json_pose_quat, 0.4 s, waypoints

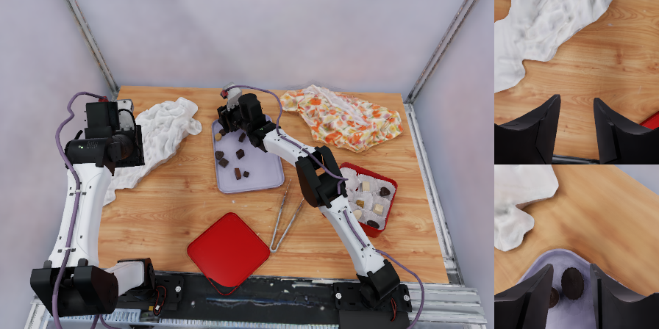R 577 131 58, 67 67 -33, 71 -71 1, 37. L 288 335 239, 63 7 -77, 12 -99 0, 32. Camera -168 14 976, 51 3 -86, 4 -100 -1
{"right": {"position": [0.577, 0.131, 0.058], "rotation": [0.219, -0.753, -0.313, -0.536], "gripper": 0.037}, "left": {"position": [0.288, 0.335, 0.239], "rotation": [0.020, -0.940, -0.055, -0.337], "gripper": 0.032}}

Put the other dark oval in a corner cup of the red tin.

{"right": {"position": [0.575, 0.129, 0.032], "rotation": [0.217, -0.761, -0.319, -0.522], "gripper": 0.038}, "left": {"position": [0.288, 0.335, 0.240], "gripper": 0.031}}
